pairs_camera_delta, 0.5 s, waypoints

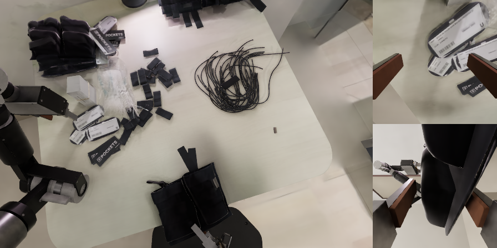R 28 292 566, -69 -68 24, 6 28 96, 46. L -382 -21 611, 8 28 96, 100 1 -9, 74. Camera 640, -6 -27 -96

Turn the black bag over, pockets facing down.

R: position x=+0 y=+0 z=+0 rotation rx=-0.1 ry=-0.1 rz=+0.0 grip=-10
